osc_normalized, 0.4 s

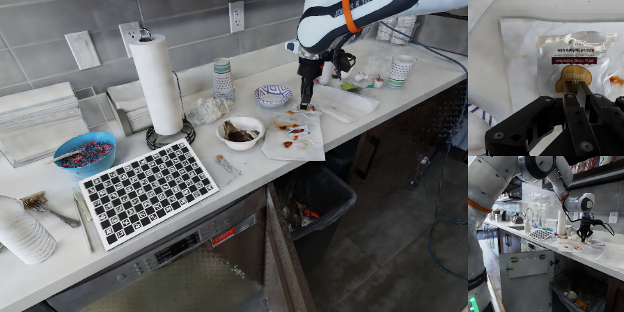R 707 -67 78, 2 2 -100, -75 67 0, 10. Camera 167 508 525, 66 -37 -65, -52 -85 -5

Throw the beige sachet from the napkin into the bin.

[-0.289, -0.018, 0.014, 0.010, -0.039, -0.212, 0.99]
